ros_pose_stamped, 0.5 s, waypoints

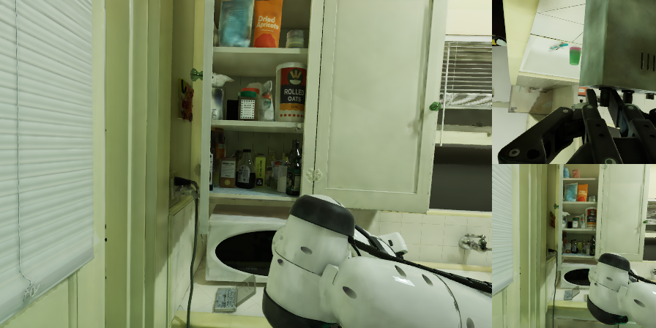R 392 -364 155, -14 -88 -46, 99 -12 -7, 19. Camera -94 486 553, 92 -39 -6, -39 -92 4
pose: {position: {x: 0.3923, y: -0.3643, z: 0.1551}, orientation: {x: 0.625, y: 0.581, z: -0.409, w: 0.324}}
gripper: {position: 0.0189}

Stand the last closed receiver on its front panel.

pose: {position: {x: 0.3826, y: -0.3428, z: 0.2117}, orientation: {x: 0.656, y: 0.590, z: -0.357, w: 0.306}}
gripper: {position: 0.0187}
